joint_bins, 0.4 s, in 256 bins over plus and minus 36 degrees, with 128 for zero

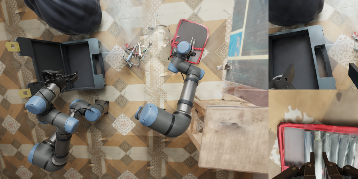R joints 70 -67 106 -134 -110 166, 574 -437 72, -4 -34 -94, 12 93 -35, 13. L joints 73 -126 112 -104 -80 -17, 376 347 419, 48 1 -87, 2 -100 -1, 88. Camera 470 -143 1175, -21 9 -97, 10 -99 -12

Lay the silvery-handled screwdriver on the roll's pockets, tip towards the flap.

128 135 131 119 128 128 1 128 128 128 128 128 128 255
